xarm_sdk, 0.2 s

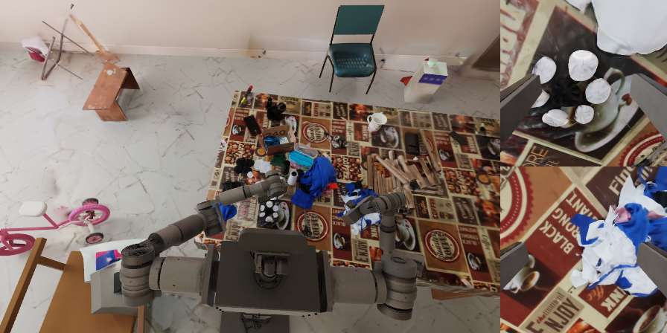R 373 -418 130, 28 0 -96, 62 -76 18, 80. L 446 -34 68, 6 -4 -100, 43 -90 7, 66. Camera -121 45 1331, 52 3 -86, 6 -100 0
right.set_servo_cartesian([373.0, -418.5, 130.0, 169.3, -12.1, 41.3])
right.set_gripper_position(850)
left.set_servo_cartesian([445.8, -33.5, 68.2, 176.2, -2.1, 26.0])
left.set_gripper_position(696)

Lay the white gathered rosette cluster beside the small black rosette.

right.set_servo_cartesian([373.2, -418.7, 130.3, 169.3, -12.1, 41.3])
left.set_servo_cartesian([448.4, -33.5, 103.7, 175.7, -2.7, 25.9])
left.set_gripper_position(850)
